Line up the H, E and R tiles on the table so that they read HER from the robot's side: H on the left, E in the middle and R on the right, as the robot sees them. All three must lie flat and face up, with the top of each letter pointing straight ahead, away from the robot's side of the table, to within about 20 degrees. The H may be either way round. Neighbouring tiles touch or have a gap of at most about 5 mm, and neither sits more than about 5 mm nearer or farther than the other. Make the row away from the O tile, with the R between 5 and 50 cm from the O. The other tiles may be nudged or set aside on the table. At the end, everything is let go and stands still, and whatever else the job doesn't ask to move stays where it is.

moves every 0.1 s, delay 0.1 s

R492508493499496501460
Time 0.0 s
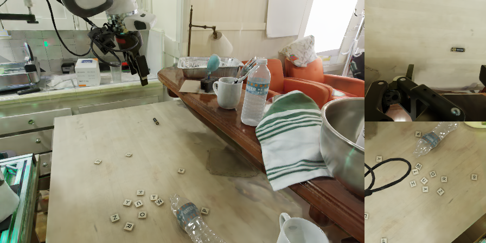C528 R468559432513596525449485584088e366463350

R483516486497491501460
R468532472495482502460
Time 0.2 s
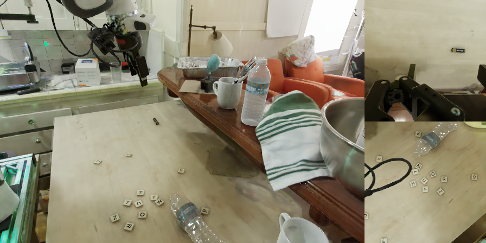C528 R467560431512596525448485584080e366463350

R456544461493476502467
R449552455492472502477
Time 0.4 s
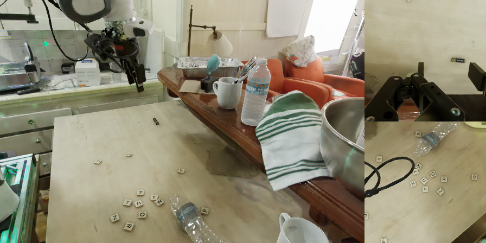C528 R463566428508597523441487580059e365463350

R446556453491470501487
R450560456491468500500
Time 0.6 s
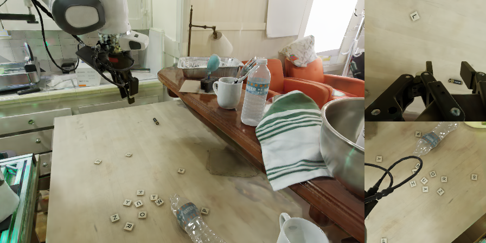C528 R456575422503598519431488571043e364463348

R454563459492468498500
R461568464492468497500
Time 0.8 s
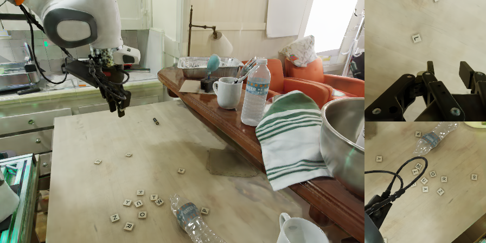C528 R448584415499599513421491560041e363464347

R466573468492468497500
R475569476492471497500
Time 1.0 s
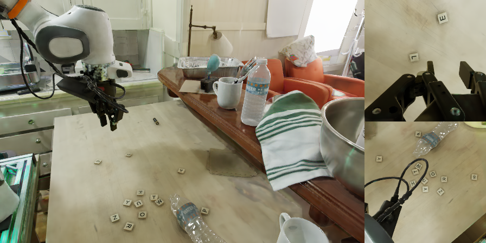C528 R442595410498600509412494548041e364464347

R483565483493474497500
R492550490495480498500
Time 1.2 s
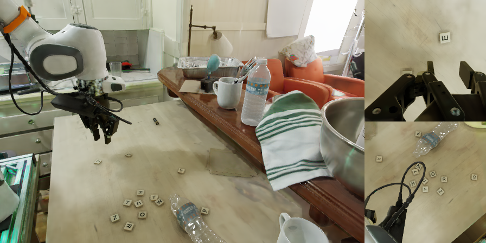C528 R437605406498600504406497535041e368463350

R497538495496484498500
R501522499498490499500
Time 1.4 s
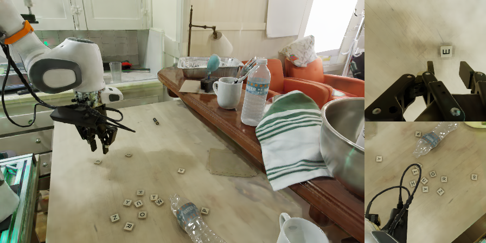C528 R435613404499600502404498526041e374463354

R503511501499493499500
R504503502500496499500
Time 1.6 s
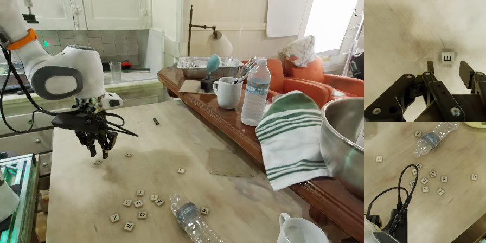C528 R435617403499600500403499523041e378463357

R505499503500497498500
R505498504500497498500
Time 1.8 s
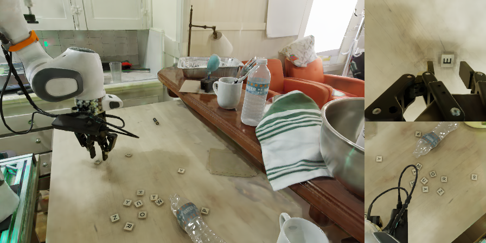C528 R434617403498600500402498522041e379463358

R505498504500497498500
R504499503
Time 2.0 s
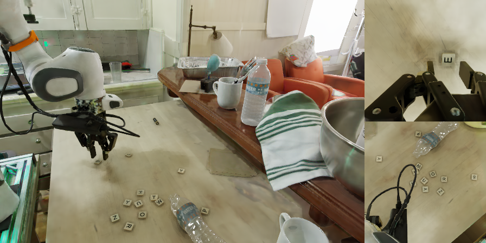C528 R435617403499600500402499520041e379463358

R503499501
hold
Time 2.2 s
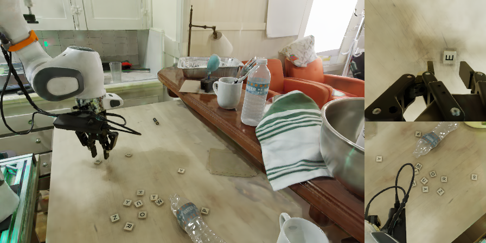C528 R435617404500600500402500519041e379463358

hold
hold
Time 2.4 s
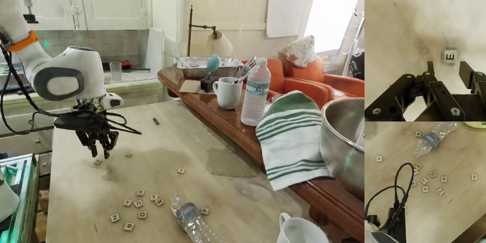C528 R436617404500600500402500519041e379463358

hold
R498503498500502500500
R496506497500504500500
R497506498500504500500
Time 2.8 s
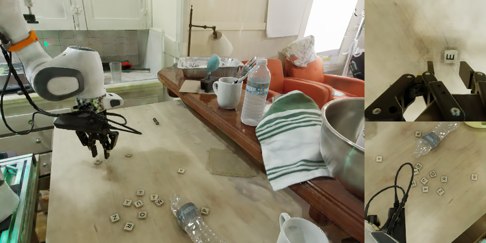C528 R436617404500600500402500519041e379463358

R497506499500503500500
R497506499
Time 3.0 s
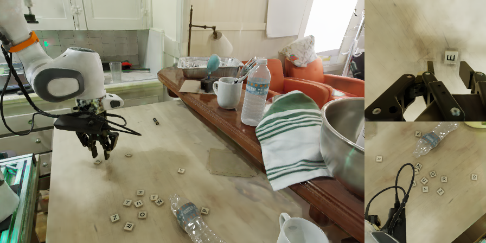C528 R436618404500600500402500519041e380463359

R498506499
R498506499
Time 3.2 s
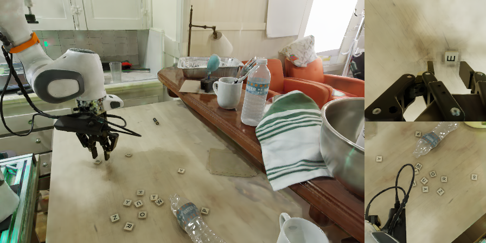C528 R436618404500600500402500519041e381463360

R497506498
R497505498
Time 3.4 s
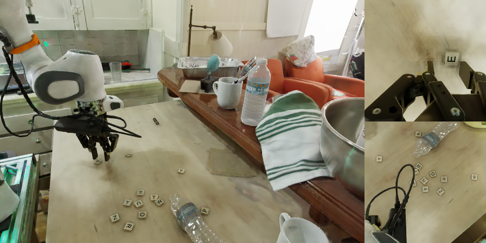C528 R436619404500600500402500519041e382463361

R497505498
R497504498
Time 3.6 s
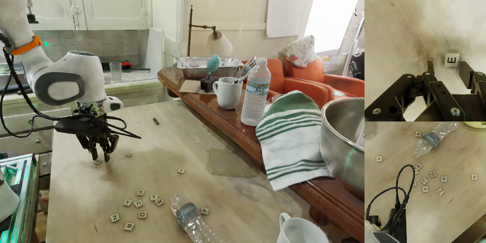C528 R435620404500600500402500519041e382463361

R497503498
R497502498
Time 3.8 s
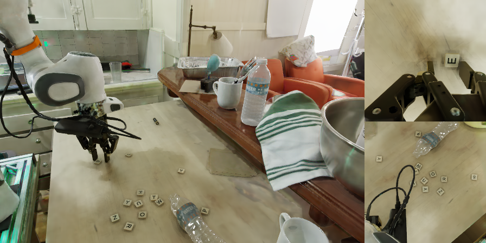C528 R435620404500600500402500519041e383463362

R497501498
R497500498
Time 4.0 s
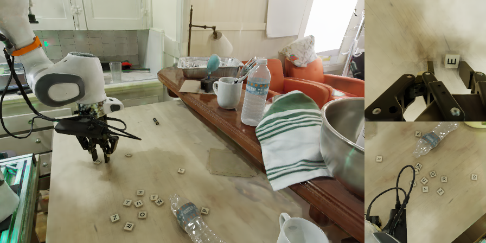C528 R435621404500600500402500520041e383463362

R497500498
R498500498
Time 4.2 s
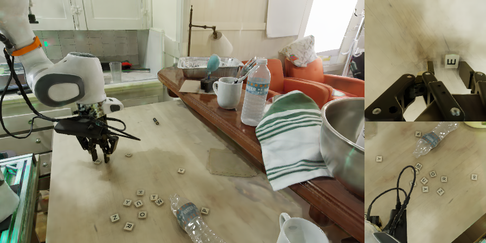C528 R435621403500600500402500521041e383463362

hold
hold
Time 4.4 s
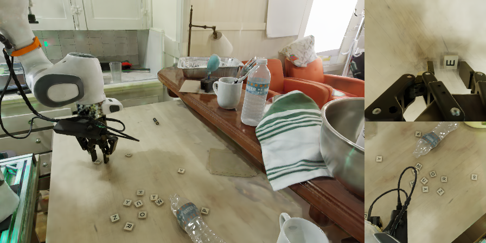C528 R435621403500600500402500521041e383463362

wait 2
R500497500
R500496500
R500497500
R500497500
R499498500500500500460
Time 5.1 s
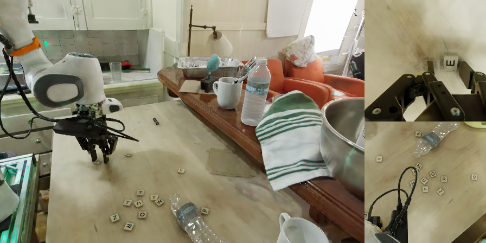C528 R435621403500600500402500522041e383463362

R499498500500500500460
R499498500500500500463
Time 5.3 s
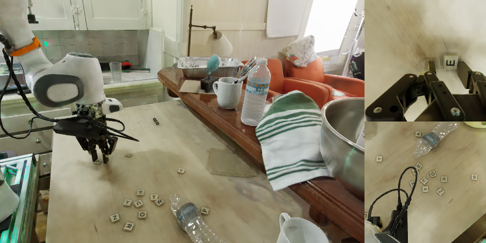C528 R435621403500600500402500522032e383463362

R498496499500500501474
R498497499500500501483
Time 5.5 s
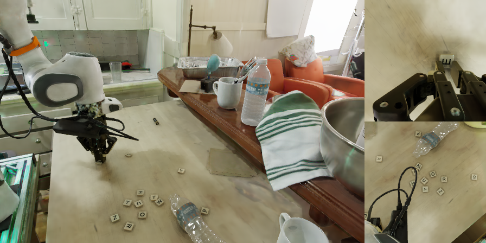C528 R435621403501600500402500522017e383463361

R498497499500500501483
R498497499500500501483
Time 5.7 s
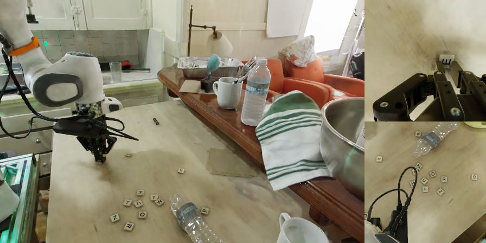C528 R435620403501600500402501522017e382463361

R498497499
R498498499
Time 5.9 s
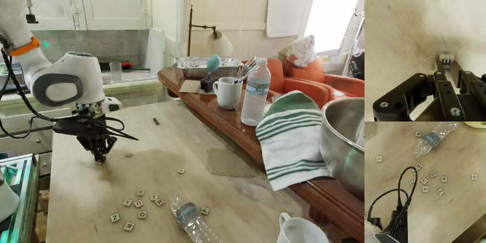C528 R435620403501600500402501522017e382463361

R498498499
R498499499
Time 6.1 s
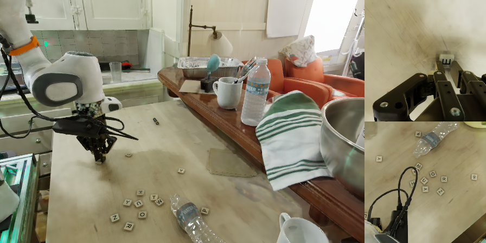C528 R435620403501600500402501522017e382463361

hold
hold
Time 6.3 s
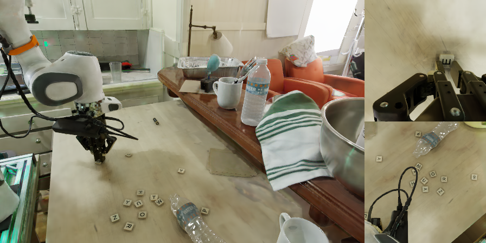C528 R435620403500600500402500522017e381463361

R500494500
R500487500
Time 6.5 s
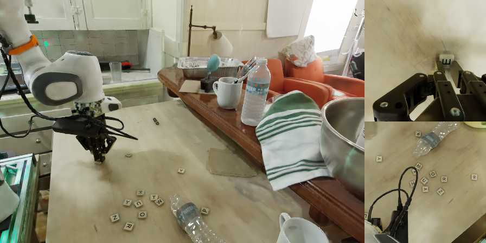C528 R434620403500600500402500522017e381463360

R509480496500493500490
R517475492501486500490
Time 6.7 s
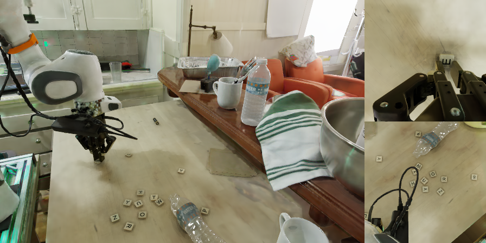C528 R434618402499600500402500522017e380463359

R534480483501475499490
R546487476501467499490
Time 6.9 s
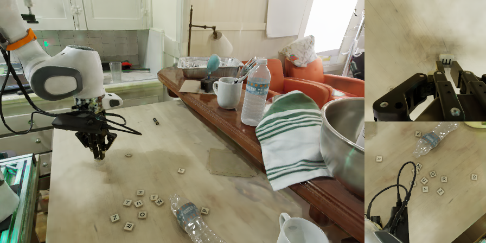C528 R436615401499600500401499515017e377463356

R555494469499461499490
R560500465498458499490
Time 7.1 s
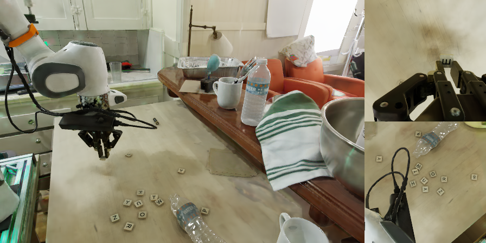C528 R442612398500600502400500499017e376463353

R554508469497462499490
R548516473497468500490
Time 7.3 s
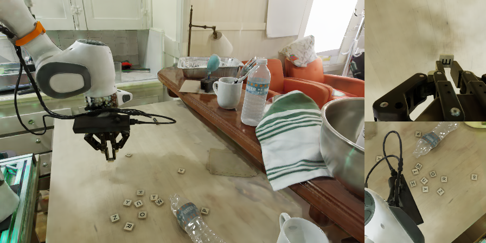C528 R449611394500600503402501479017e378463352

R535521483496479500490
R526522492496487500490
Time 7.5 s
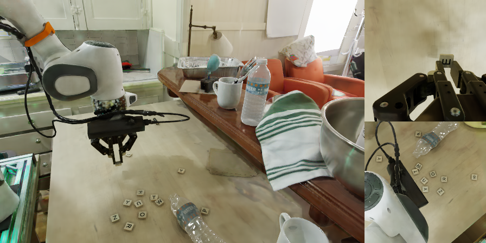C528 R455612390500600503406501465017e382463353

R518521499497493499490
R514519502498496499490
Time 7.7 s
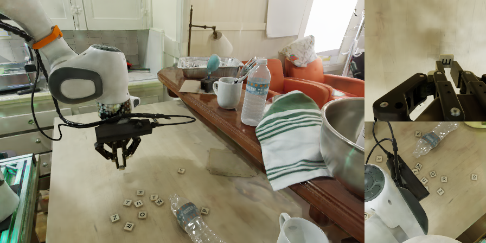C528 R457614388499600501409500459017e385463356

R512517503
R511515503
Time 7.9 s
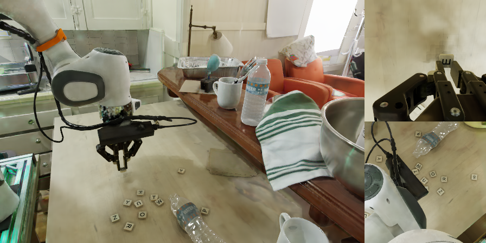C528 R457616388498600501409499458017e388464357

R511513502
R511512502
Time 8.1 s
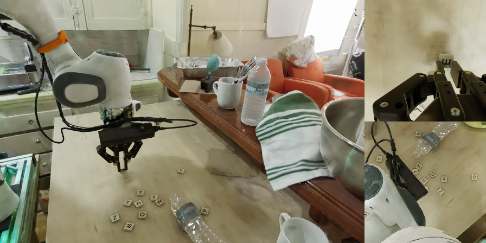C528 R457617388498600500409499458017e389464359

R511511502
R510510502
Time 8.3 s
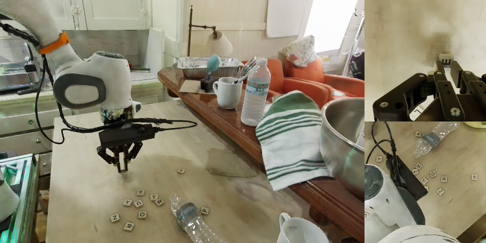C528 R457617388498600500409498458017e390464359

R509509502
R509508502
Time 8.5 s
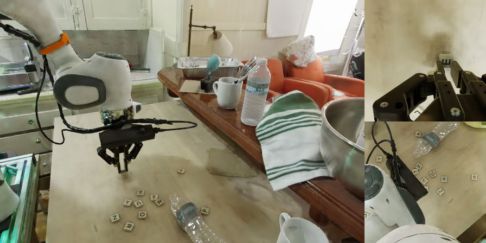C528 R457618388498600500409498458017e390464359

R508507502
R507507501
R507507501
R507507501
R507507501
R507507501
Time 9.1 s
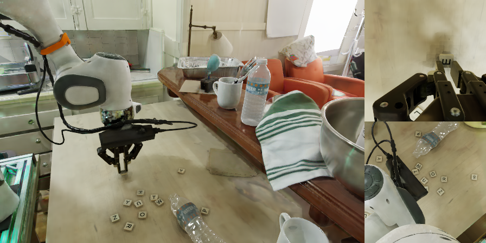C528 R458618388498600500409499458017e390464360

R506507501
R505505501
